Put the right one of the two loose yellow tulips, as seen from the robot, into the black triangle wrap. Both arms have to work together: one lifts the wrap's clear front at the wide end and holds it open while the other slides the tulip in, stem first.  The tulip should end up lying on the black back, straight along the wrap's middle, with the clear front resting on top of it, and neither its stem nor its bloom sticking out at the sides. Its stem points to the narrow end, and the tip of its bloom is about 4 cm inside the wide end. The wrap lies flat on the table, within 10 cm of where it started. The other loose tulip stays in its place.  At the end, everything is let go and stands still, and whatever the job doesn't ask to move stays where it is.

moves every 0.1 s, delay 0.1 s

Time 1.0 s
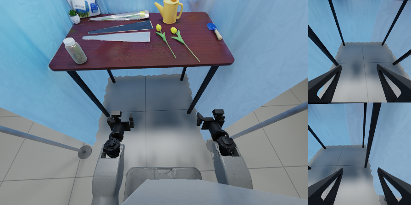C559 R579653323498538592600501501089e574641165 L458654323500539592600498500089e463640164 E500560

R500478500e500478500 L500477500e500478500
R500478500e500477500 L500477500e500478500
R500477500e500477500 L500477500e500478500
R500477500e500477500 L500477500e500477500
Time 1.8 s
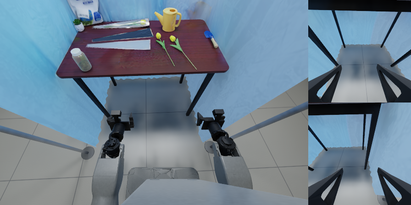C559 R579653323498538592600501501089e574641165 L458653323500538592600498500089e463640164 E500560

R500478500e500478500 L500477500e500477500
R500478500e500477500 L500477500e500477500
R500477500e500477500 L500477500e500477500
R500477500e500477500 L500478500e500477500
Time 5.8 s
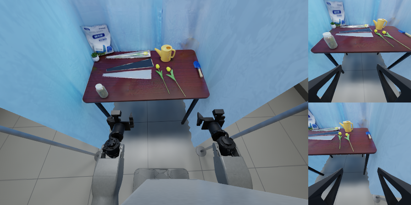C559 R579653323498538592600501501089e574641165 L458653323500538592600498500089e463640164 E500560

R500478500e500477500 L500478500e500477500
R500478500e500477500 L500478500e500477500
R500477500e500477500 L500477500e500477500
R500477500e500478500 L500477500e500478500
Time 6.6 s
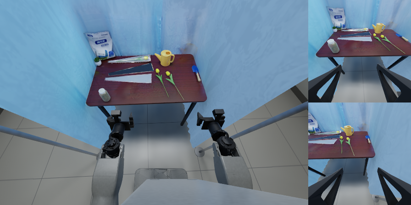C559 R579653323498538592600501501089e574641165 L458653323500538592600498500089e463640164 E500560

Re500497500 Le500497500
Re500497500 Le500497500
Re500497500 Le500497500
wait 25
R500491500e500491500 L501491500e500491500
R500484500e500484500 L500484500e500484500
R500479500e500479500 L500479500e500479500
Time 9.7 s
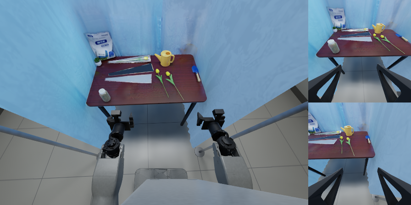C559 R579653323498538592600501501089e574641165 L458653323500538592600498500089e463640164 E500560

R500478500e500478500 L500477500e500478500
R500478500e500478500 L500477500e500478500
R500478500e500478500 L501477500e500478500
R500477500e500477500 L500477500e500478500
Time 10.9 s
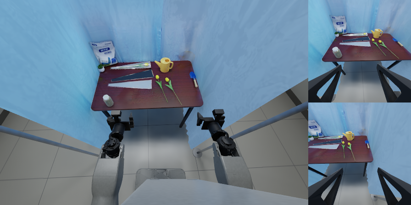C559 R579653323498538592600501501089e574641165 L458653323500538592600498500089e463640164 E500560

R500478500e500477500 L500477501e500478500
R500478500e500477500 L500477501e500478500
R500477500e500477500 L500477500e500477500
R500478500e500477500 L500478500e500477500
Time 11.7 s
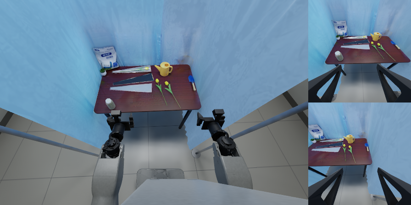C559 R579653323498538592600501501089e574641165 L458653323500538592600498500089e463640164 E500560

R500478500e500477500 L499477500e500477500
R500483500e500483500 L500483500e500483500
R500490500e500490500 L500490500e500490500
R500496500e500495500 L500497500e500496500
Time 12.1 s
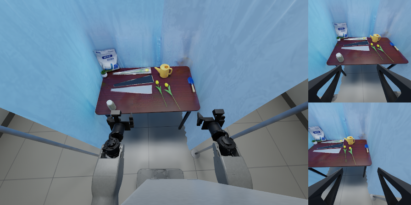C559 R579653323498538592600501501089e574641165 L459652323501538592600498500089e463640164 E500560

Re500497500 Le501497500
Re500497500 Le500497500
Re500497500 Le500497500
hold
hold
hold
hold
hold
hold
hold
hold
hold
hold
L500498500
hold
hold
hold
L500498500
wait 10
B504502500
B509504500
B513506500
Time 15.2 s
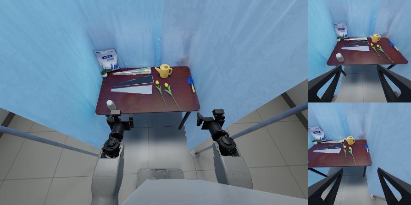C559 R578653323498538592600501501089e573641165 L459652323501538592600498500089e463640164 E500560

B517508500
B518509500
B518509500
B518509500
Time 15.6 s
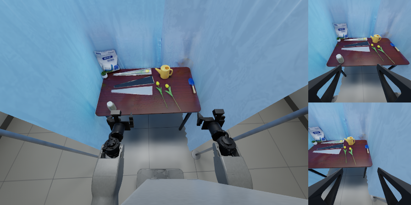C559 R578653323498538592600501501089e574641165 L459652323501538592600498500089e463640164 E500560

B518509500
B518509500
B518510500
B518510500
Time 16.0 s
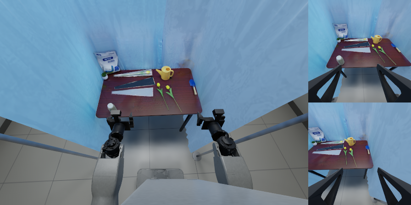C559 R578653323498538592600501501089e574641165 L459652323501538592600498500089e463640164 E500560

B518510500
B518509500
B518509500
B518509500
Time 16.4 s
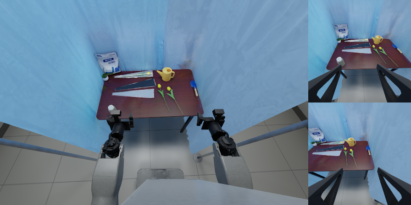C559 R578653323498538592600501501089e574641165 L459652323501538592600498500089e463640164 E500560

B518509500
B518509500
B518509500
B518510500
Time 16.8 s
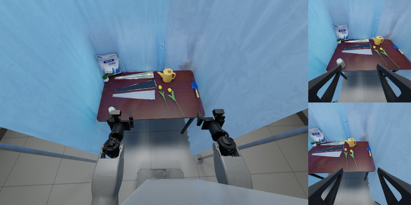C559 R578653323498538592600501501089e574641165 L459652323501538592600498500089e463640164 E500560

B518510500
B518510500
B519509500
B519509500
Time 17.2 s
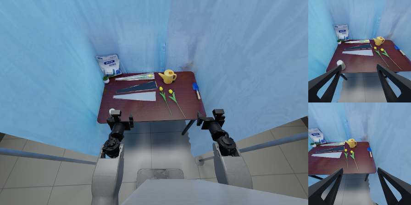C559 R578653323498538592600501501089e574641165 L459652323501538592600498500089e463640164 E500560

B518509500
B518509500
B518509500
B518509500
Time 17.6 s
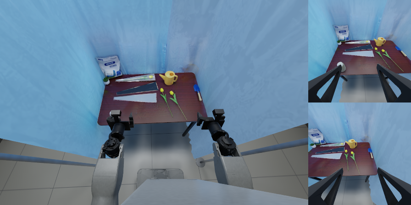C559 R578653323498538592600501501089e574641165 L459652323501538592600498500089e463640164 E500560

B518510500
B518510500
B518510500
B518509500
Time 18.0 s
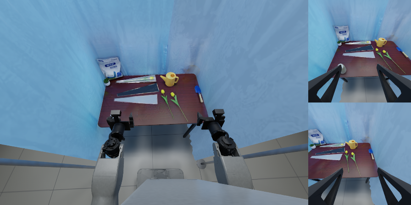C559 R578653323498538592600501501089e574641165 L459652323501538592600498500089e463640164 E500560

B518509500
B518509500
B518509500
B518509500
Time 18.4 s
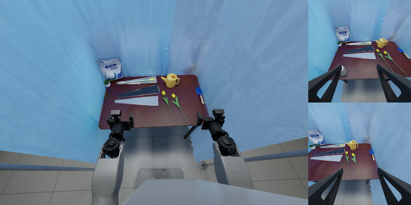C559 R578653323498538592600501501089e574641165 L459652323501538592600498500089e463640164 E500560

B518509500
B518510500
B518510500
B519510500
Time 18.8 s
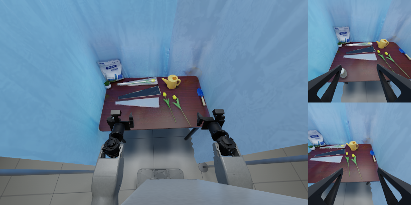C559 R578653323498538592600501501089e574641165 L459652323501538592600498500089e463640164 E500560

B519509500
B519509500
B518509500
B518509500
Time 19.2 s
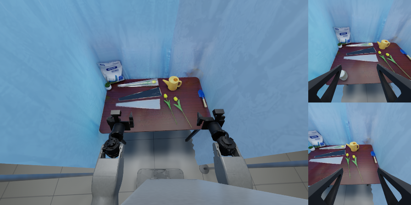C559 R578653323498538592600501501089e574641165 L459652323501538592600498500089e463640164 E500560

B518509500
B518509500
B518510500
B518510500
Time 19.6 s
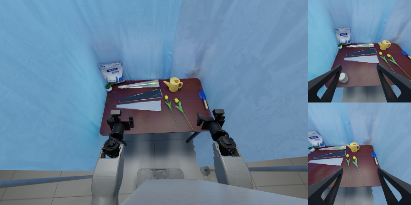C559 R578653323498538592600501501089e574641165 L459652323501538592600498500089e463640164 E500560

B518510500
B518509500
B518509500
B518509500
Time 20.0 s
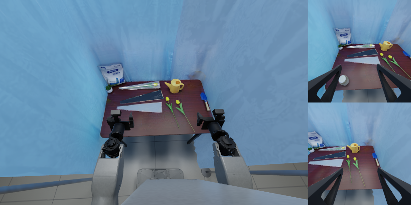C559 R578653323498538592600501501089e574641165 L459652323501538592600498500089e463640164 E500560

B518509500
B518509500
B518509500
B518509500
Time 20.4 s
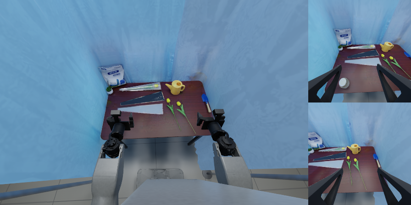C559 R578653323498538592600501501089e574641165 L459652323501538592600498500089e463640164 E500560

B518510500
B518510500
B518510500
B518509500
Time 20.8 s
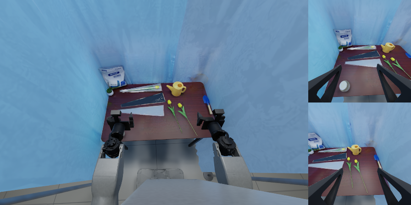C559 R578653323498538592600501501089e574641165 L459652323501538592600498500089e463640164 E500560

B519509500
B519509500
B518509500
B518510500
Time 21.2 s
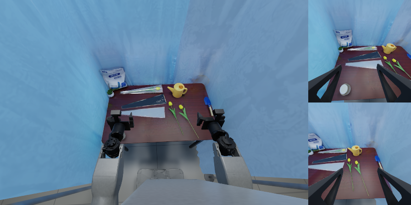C559 R578653323498538592600501501089e574641165 L459652323501538592600498500089e463640164 E500560

B518510500
B518510500
B518509500
B518509500
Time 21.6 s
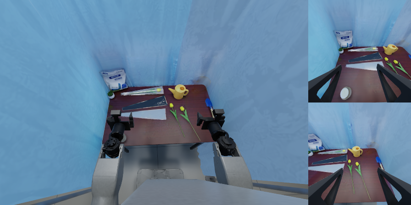C559 R578653323498538592600501501089e574641165 L459652323501538592600498500089e463640164 E500560

B518509500
B518509500
B518509500
B518509500
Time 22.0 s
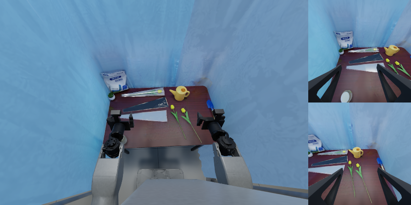C559 R578653323498538592600501501089e574641165 L459652323501538592600498500089e463640164 E500560

B518509500
B518509500
B518510500
B518510500
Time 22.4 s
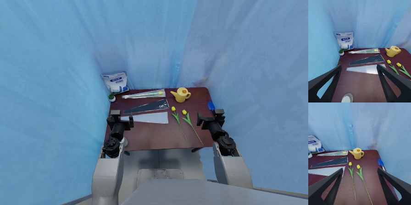C559 R578653323498538592600501501089e574641165 L459652323501538592600498500089e463640164 E500560

B518510500
B519509500
B519509500
B519509500
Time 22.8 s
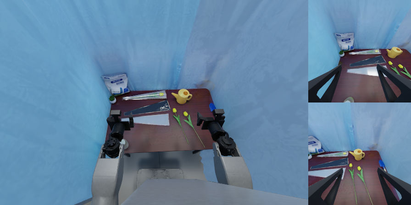C559 R578653323498538592600501501089e574641165 L459652323501538592600498500089e463640164 E500560

B518509500
B518509500
B518509500
B518510500
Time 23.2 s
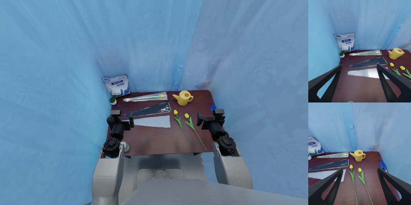C559 R578653323498538592600501501089e574641165 L459652323501538592600498500089e463640164 E500560

B518510500
B518510500
B518509500
B518509500
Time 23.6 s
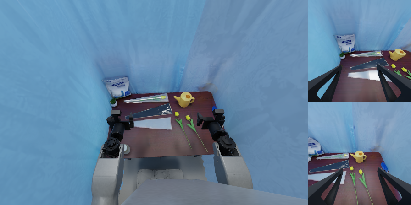C559 R578653323498538592600501501089e574641165 L459652323501538592600498500089e463640164 E500560

B518509500
B518509500
B518509500
B518509500
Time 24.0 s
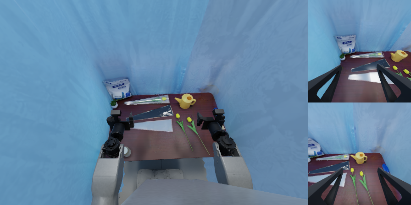C559 R578653323498538592600501501089e574641165 L459652323501538592600498500089e463640164 E500560

B518510500
B518510500
B518510500
B518509500
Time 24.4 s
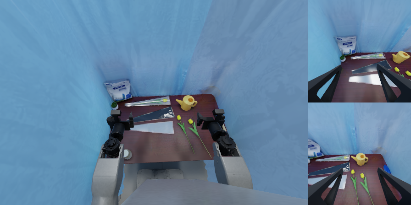C559 R578653323498538592600501501089e574641165 L459652323501538592600498500089e463640164 E500560

B518509500
B518509500
B518509500
B518509500
